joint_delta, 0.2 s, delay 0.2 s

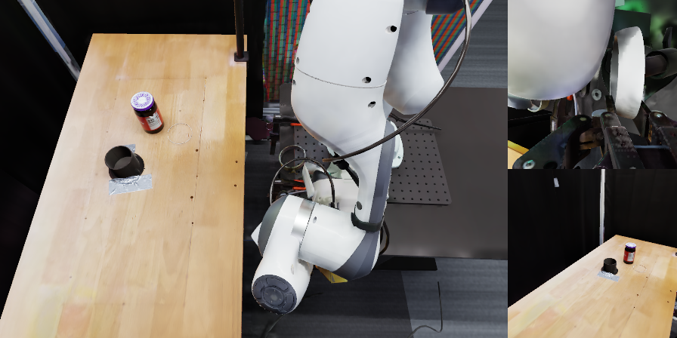R joints 31 16 33 -137 -10 112 71, 133 287 99, -26 -57 -78, -12 82 -56, 19. Camera 248 536 884, 3 -45 -89, -100 -8 0

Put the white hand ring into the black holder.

R586616471675452273618482
